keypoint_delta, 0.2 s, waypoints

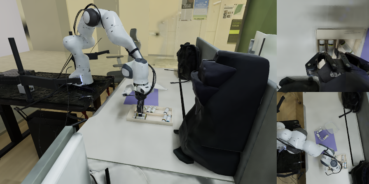R 15 541 873, 0 100 0, 19 0 98, 31. Camera 570, 0 41 91, 100 0 0

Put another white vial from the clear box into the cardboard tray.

R495450533480498492500502496
